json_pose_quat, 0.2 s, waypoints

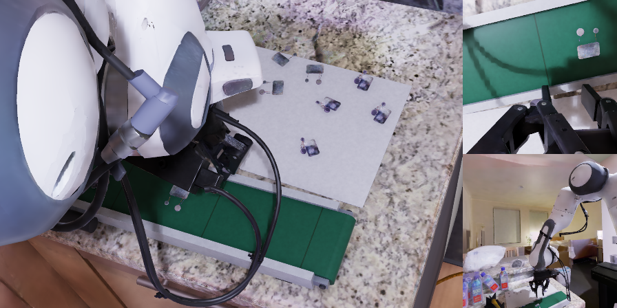R 478 -2 66, 2 0 -100, 47 88 1, 39. Camera 9 -204 863, 51 19 -84, 10 -98 -16
{"arm": {"position": [0.478, -0.002, 0.066], "rotation": [0.010, 0.242, 0.970, 0.001], "gripper": 0.039}}

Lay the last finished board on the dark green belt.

{"arm": {"position": [0.494, -0.032, 0.069], "rotation": [0.000, 0.324, 0.946, -0.001]}}
